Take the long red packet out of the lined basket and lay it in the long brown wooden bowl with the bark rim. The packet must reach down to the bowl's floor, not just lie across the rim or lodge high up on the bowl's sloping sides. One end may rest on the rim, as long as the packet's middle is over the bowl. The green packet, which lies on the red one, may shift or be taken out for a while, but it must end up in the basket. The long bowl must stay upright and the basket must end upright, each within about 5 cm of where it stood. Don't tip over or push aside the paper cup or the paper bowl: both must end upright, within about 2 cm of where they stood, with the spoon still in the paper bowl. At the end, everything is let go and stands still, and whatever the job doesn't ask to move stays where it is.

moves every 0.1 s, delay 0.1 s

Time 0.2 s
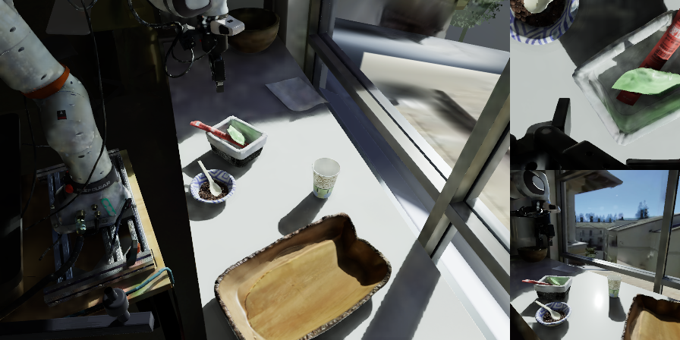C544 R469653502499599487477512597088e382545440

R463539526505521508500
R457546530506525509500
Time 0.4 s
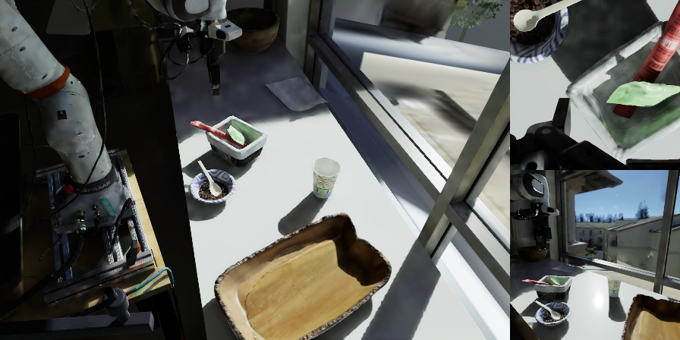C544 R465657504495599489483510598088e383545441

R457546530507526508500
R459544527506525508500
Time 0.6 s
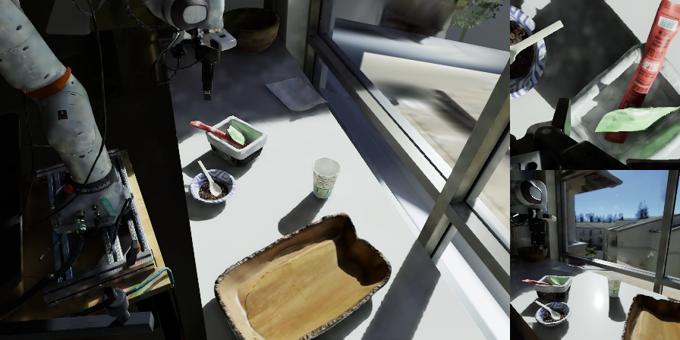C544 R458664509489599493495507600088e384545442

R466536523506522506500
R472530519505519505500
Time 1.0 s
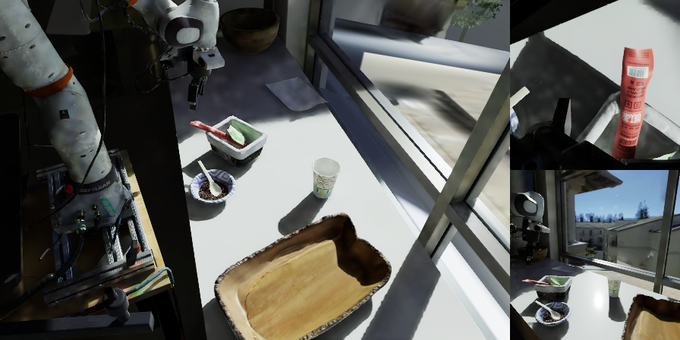C544 R448675515481598501515502599088e388545445

R492507508502507501500
R496503506501505500500
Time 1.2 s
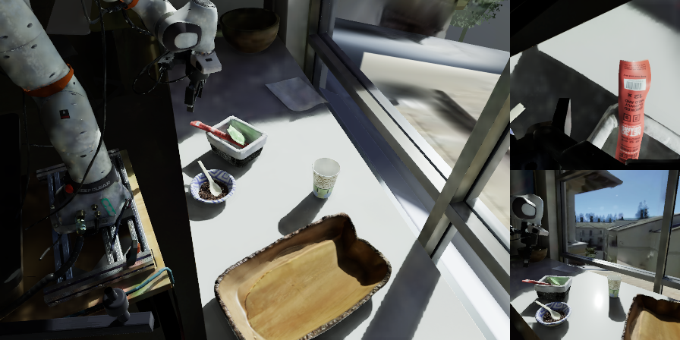C544 R446677516480598503519501598088e388545445

R498501505501503500500
R498501505
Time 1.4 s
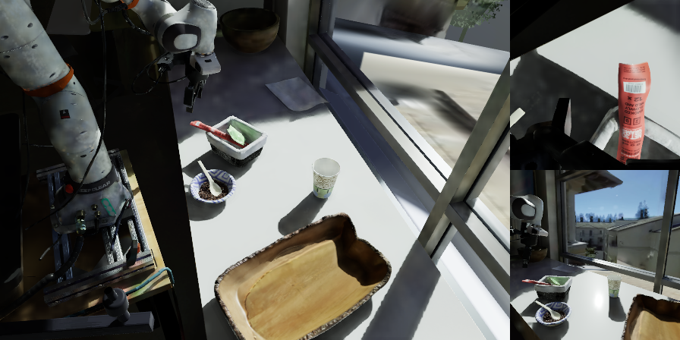C544 R446678516480598503520501598088e388545445

R498501505
R498501505
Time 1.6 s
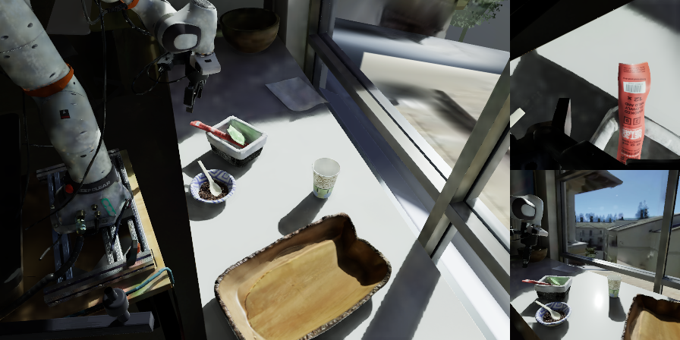C544 R446677516480598503520501598088e388545445

R498501504
R498500503
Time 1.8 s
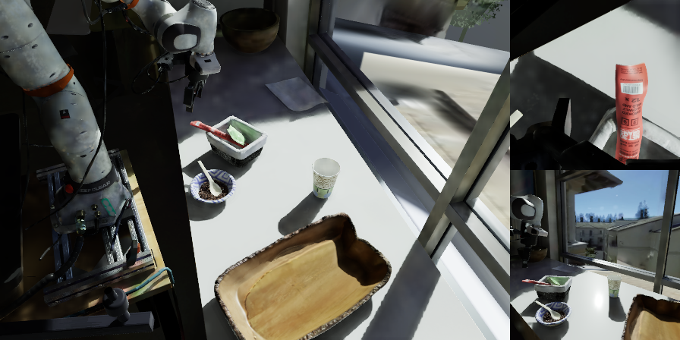C544 R445678517480598504521500598088e388545445

R499500501
hold
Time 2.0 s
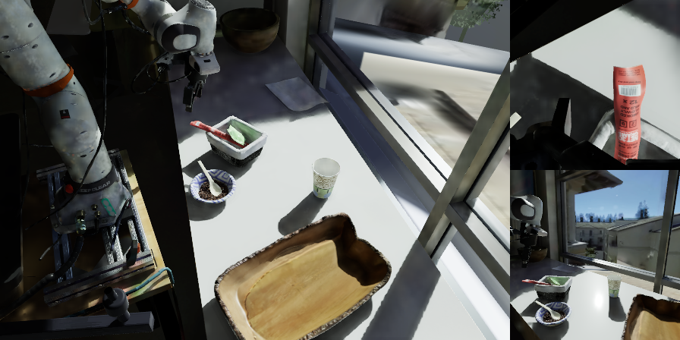C544 R445678517480598504521500598088e388545445

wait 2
R501506500
R502511501
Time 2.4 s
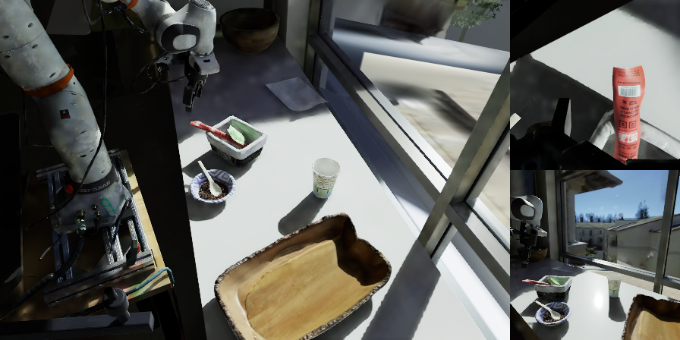C544 R445678517480598504522500598088e389545445

R505527502500498500500
R507540503500497500500
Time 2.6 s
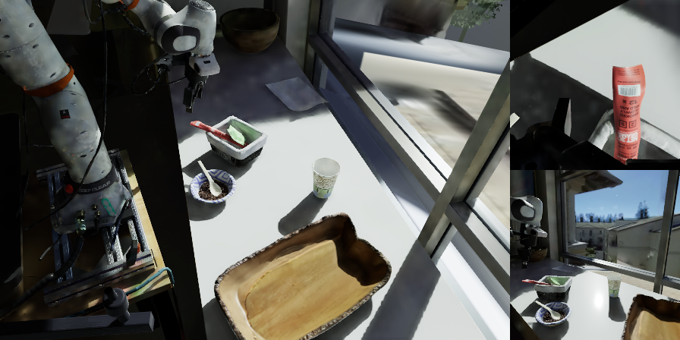C544 R445680517481598505522500598088e390545447

R508551503499495500500
R510557502499494501500
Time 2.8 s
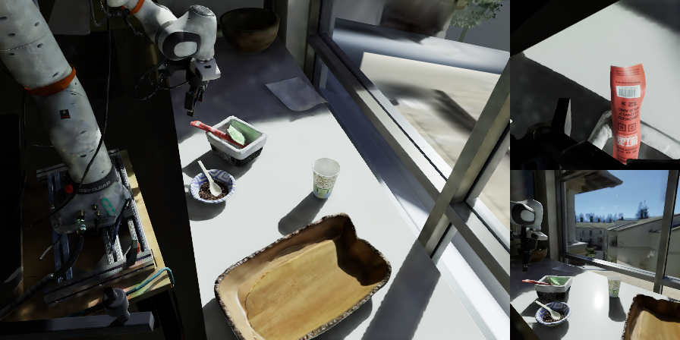C544 R446684518481598505522499597088e394546448

R510552502499494501500
R511546502499495501500
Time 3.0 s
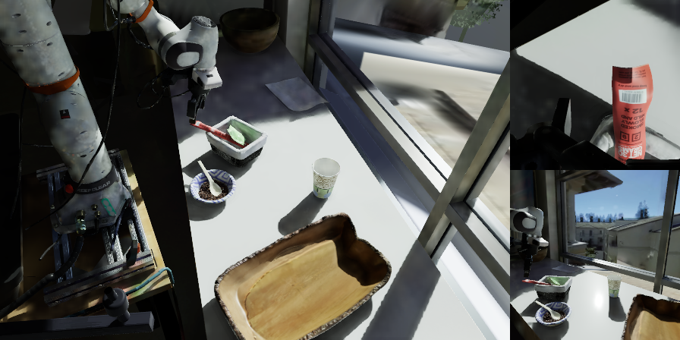C544 R446692518481598504521500598088e400547452

R511532502500495501500
R512522502500496500500
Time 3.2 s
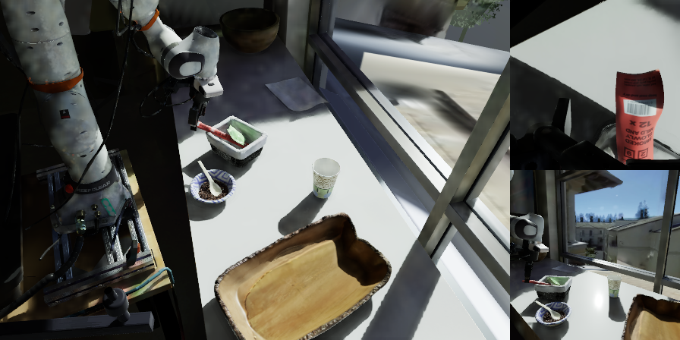C544 R446699518481598504520500598088e406549455

R512511501500496500500
R512505499500496500500
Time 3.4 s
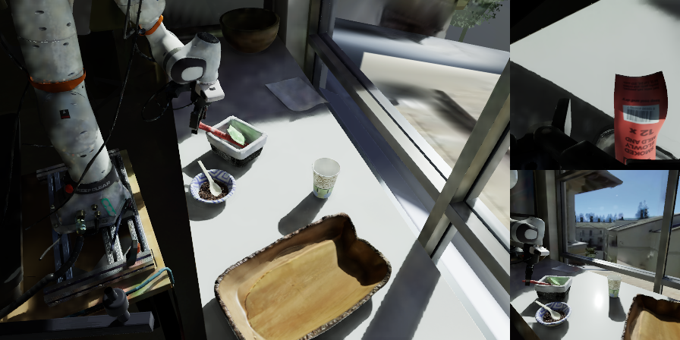C544 R446703519480598504520500598088e410551457

R511501498500497500500
R510500497500497499500
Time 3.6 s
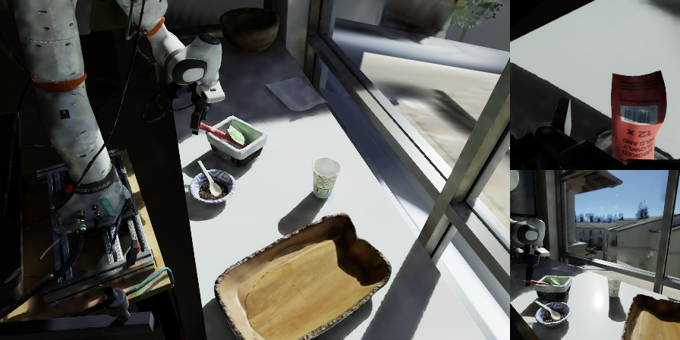C544 R447703519480598504520500598088e411551458

R509500497499497499500
R509500497499496499500
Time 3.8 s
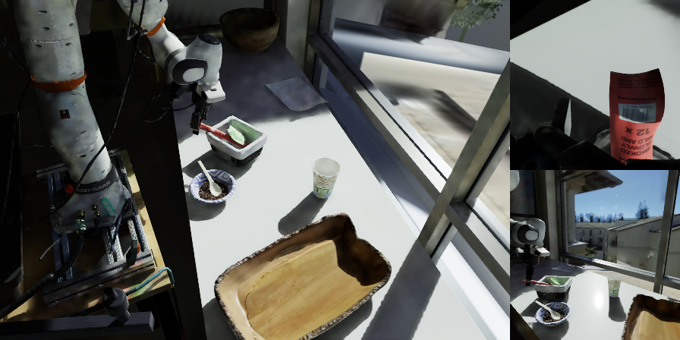C544 R447703519480598504519500598088e411551458

R508500497
R505500498
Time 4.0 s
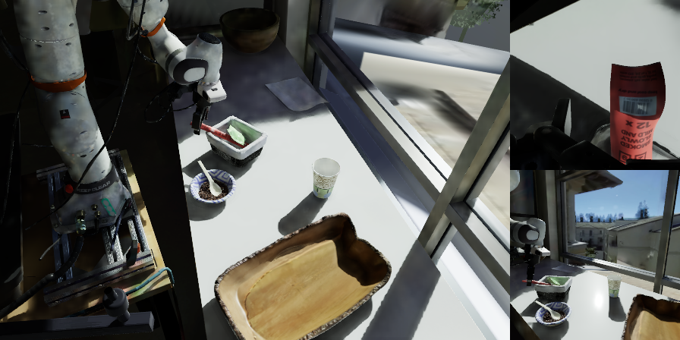C544 R449703519481598504518500598088e411552457

R502501498
hold
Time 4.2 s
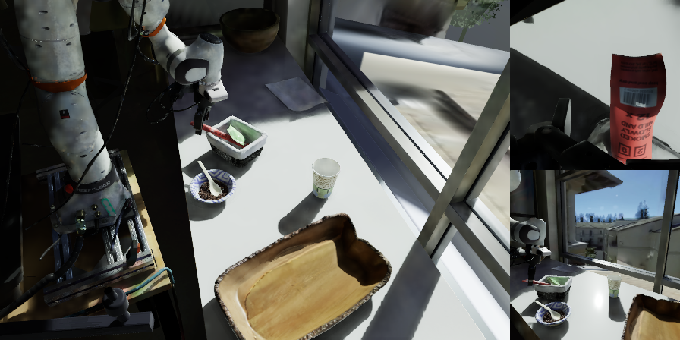C544 R450703519481598503517500599088e412552458

hold
R498499499
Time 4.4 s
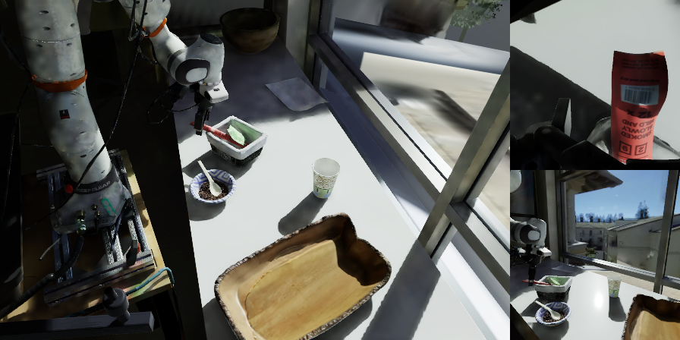C544 R450704519481598503516500599088e412552458

R498499499
R499498500
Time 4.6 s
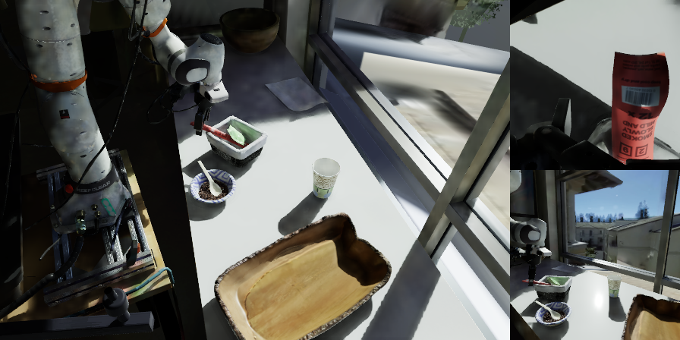C544 R449704519481598503516500599088e412552458

hold
hold
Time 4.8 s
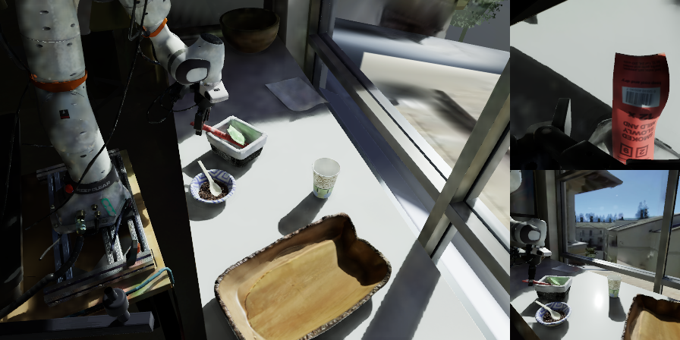C544 R449704519481598503516500599088e412552458

hold
hold
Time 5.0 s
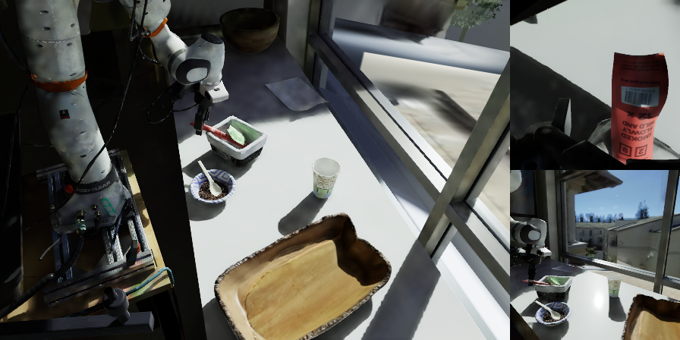C544 R449704519481598503516500599088e412552458

R499499499500501500460
R499499499500501500460
